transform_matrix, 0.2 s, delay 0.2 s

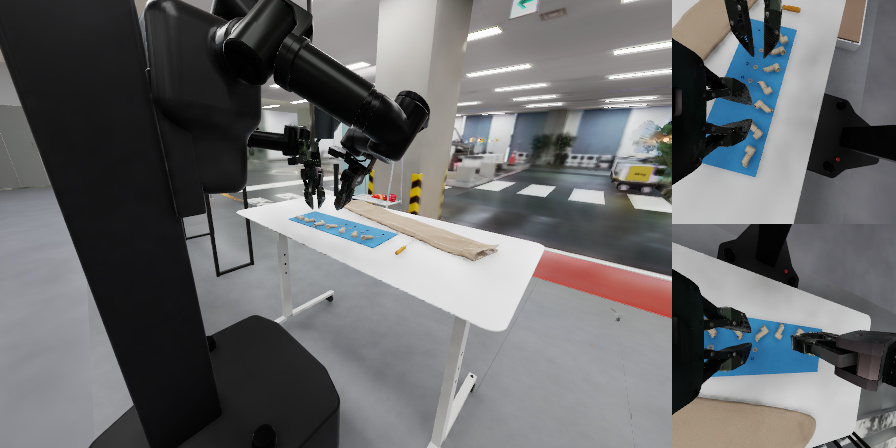R 394 -41 98, -2 44 -90, 99 16 6, 21. L 376 84 80, -7 -22 -97, -30 94 -19, 29. Camera -281 -703 361, 66 67 -33, 71 -70 0
right matrix: -0.167 0.986 -0.020 0.394 0.883 0.158 0.441 -0.041 0.438 0.056 -0.897 0.098; gripper: 0.021
left matrix: -0.953 -0.296 -0.068 0.376 -0.275 0.936 -0.218 0.084 0.128 -0.189 -0.974 0.080; gripper: 0.029

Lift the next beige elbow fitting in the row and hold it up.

right matrix: 0.193 0.981 -0.016 0.409 0.756 -0.138 0.639 -0.091 0.625 -0.136 -0.769 0.105; gripper: 0.020
left matrix: -0.967 0.253 -0.015 0.361 0.254 0.967 -0.031 0.054 0.007 -0.034 -0.999 0.054; gripper: 0.030
